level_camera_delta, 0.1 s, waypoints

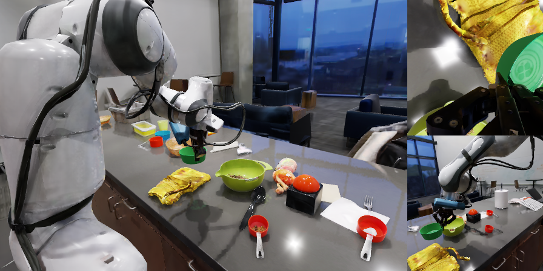R -51 388 850, -12 95 29, -32 -31 90, 3. Camera 537, -2 32 95, 100 6 0

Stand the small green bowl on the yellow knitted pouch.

R479516530502498499497
